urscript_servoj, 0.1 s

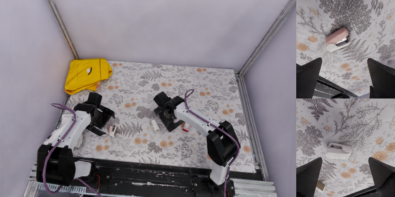R joints 41 110 85 -57 12 91, 297 -44 86, 26 -7 -96, -75 -64 -16, 91. L joints -4 77 52 -52 3 -70, 249 255 95, 23 -4 -97, 89 -39 23, 87. Camera -106 25 987, 52 3 -86, 8 -100 2
servoj([0.7156, 1.9147, 1.4854, -0.9945, 0.2143, 1.5935]) # right
rq_move(1) # right
servoj([-0.0617, 1.3493, 0.8994, -0.9013, 0.0478, -1.2226]) # left
rq_move(11) # left

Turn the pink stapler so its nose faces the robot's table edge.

servoj([0.7159, 2.0345, 1.6342, -1.1245, 0.0935, 1.6779]) # right
servoj([-0.0309, 1.4280, 0.9385, -0.9633, 0.1219, -1.3049]) # left
rq_move(14) # left
